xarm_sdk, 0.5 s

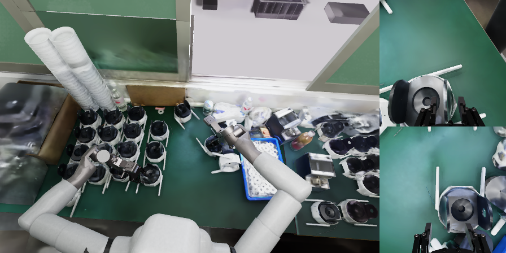R 533 -172 155, 24 20 -95, 63 -78 0, 56. L 317 203 110, -23 -68 -69, -95 32 0, 35. Camera 79 -39 1172, 48 1 -88, 6 -100 2
right.set_servo_cartesian([533.1, -171.6, 154.8, -179.9, -18.1, 39.1])
right.set_gripper_position(680)
left.set_servo_cartesian([316.8, 203.5, 110.3, -179.9, -46.0, -108.9])
left.set_gripper_position(430)

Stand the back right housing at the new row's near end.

right.set_servo_cartesian([534.5, -168.8, 137.9, -180.0, -18.1, 41.6])
right.set_gripper_position(558)
left.set_servo_cartesian([322.0, 216.9, 137.9, -180.2, -46.1, -104.1])
left.set_gripper_position(601)
